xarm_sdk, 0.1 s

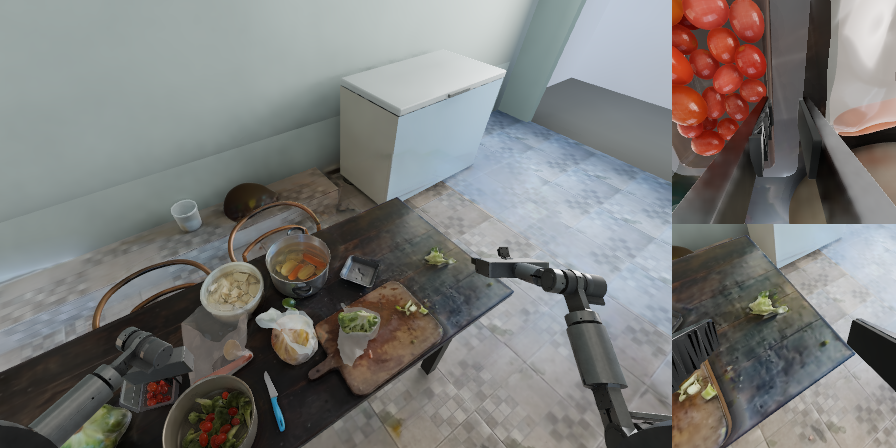R 711 -500 265, 73 1 -68, 1 -100 -1, 96. L 416 501 45, 2 -1 -100, 24 -97 1, 18. Base. Camera 61 -1 1090, 71 0 -71, 0 -100 0
right.set_servo_cartesian([711.5, -499.8, 265.2, -179.5, -47.1, 0.0])
right.set_gripper_position(850)
left.set_servo_cartesian([416.3, 501.0, 45.0, 179.4, -1.1, 13.9])
left.set_gripper_position(156)
base.move(0.0, 0.0, 0.0)

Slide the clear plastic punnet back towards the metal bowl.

right.set_servo_cartesian([711.5, -499.8, 265.3, -179.5, -47.1, 0.0])
left.set_servo_cartesian([398.3, 491.0, 45.1, 179.4, -1.1, 14.3])
left.set_gripper_position(129)
base.move(-0.1, 0.0, 0.0)
